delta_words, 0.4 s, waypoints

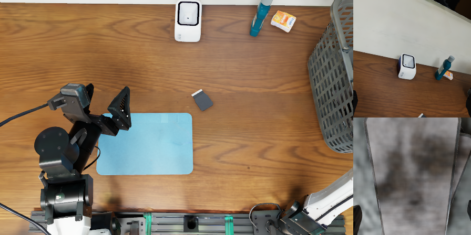R 547 843 302, -4 100 6, 92 1 40, 98. L -152 600 253, 32 15 93, 89 -38 -25, 98. Camera 919, 0 95 31, 100 0 0

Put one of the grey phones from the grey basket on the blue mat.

R down 13 tipaway 0 L right 0
